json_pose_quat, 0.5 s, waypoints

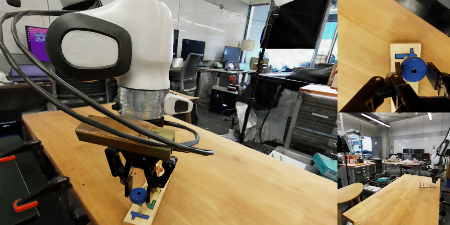R 318 -245 63, -2 0 -100, -53 85 0, 38. Camera 124 -507 340, 67 68 -31, 73 -68 8
{"arm": {"position": [0.318, -0.245, 0.063], "rotation": [0.009, 0.275, -0.961, 0.000], "gripper": 0.038}}

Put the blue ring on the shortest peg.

{"arm": {"position": [0.317, -0.248, 0.044], "rotation": [0.004, 0.282, -0.959, 0.002], "gripper": 0.020}}
